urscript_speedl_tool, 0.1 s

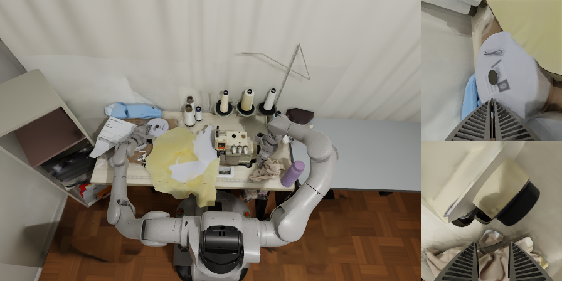R 340 1275 639, 1 100 0, 78 0 62, 49. L -373 1266 879, 14 55 82, -9 84 -54, 3. Camera 1324, 2 85 52, 100 -2 0

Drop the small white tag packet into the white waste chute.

speedl(in_tool([0.000, 0.000, 0.000, 0.00, 0.00, 0.00]), a=5) # right
rq_move(149) # right
speedl(in_tool([-0.005, 0.007, -0.007, 0.00, 0.00, 0.00]), a=5) # left
rq_move(255) # left
